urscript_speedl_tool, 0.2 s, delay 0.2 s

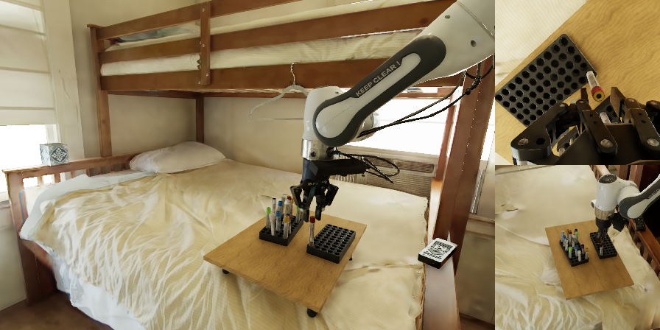R 189 297 697, 0 100 1, -96 0 -28, 34. Camera 617, 1 22 98, 100 -3 0

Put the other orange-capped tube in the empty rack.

speedl(in_tool([-0.072, 0.062, -0.057, -0.01, 0.01, -0.18]), a=5)
rq_move(156)
